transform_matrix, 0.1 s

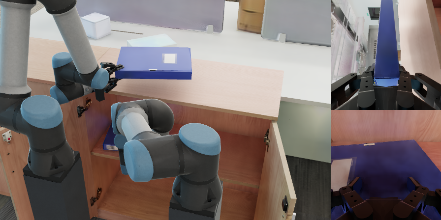R 680 187 51, 84 1 -54, 1 -100 0, 85. L 493 198 521, 84 -54 0, 0 0 -100, 35. Camera -902 -421 1336, 80 24 -55, 29 -96 0
right matrix: 0.539 0.006 0.842 0.680 0.002 -1.000 0.006 0.187 0.842 -0.001 -0.539 0.051; gripper: 0.085
left matrix: -0.539 0.000 0.842 0.493 -0.842 0.001 -0.539 0.198 -0.001 -1.000 0.000 0.521; gripper: 0.035

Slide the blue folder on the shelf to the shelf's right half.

right matrix: 0.552 -0.003 0.834 0.680 0.000 -1.000 -0.004 0.167 0.834 0.002 -0.552 0.047
left matrix: -0.538 0.000 0.843 0.493 -0.843 0.001 -0.538 0.198 -0.001 -1.000 -0.001 0.521; gripper: 0.000
